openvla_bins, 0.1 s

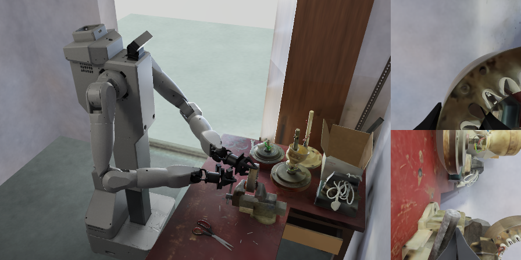R 210 271 1847, 99 13 4, 13 -82 -55, 0. L 286 197 1654, 79 36 -50, -1 82 57, 34. Base. Camera 1365, 0 -83 -56

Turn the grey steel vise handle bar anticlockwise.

129 132 133 129 123 134 0 128 128 128 128 128 128 0 128 128 128
